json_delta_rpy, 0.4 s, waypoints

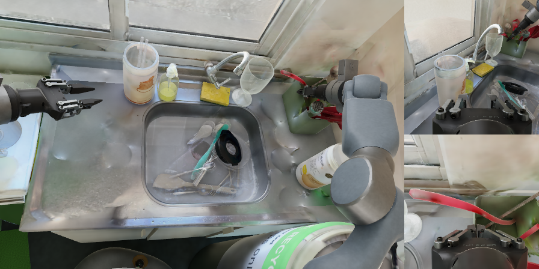R 802 -320 104, 51 18 -84, 34 -94 1, 3. L 442 259 232, 68 -55 -49, -61 -79 3, 35. Camera 128 53 834, 46 -10 -88, 26 -94 24

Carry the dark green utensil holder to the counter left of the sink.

{"right": {"position": {"x": -75.3, "y": 14.1, "z": -2.3}, "rotation": {"roll": -0.2, "pitch": 0.5, "yaw": 17.4}, "grip": 0.00}, "left": {"position": {"x": 50.3, "y": -153.4, "z": -8.2}, "rotation": {"roll": 0.1, "pitch": 7.8, "yaw": 2.8}, "grip": 0.33}}
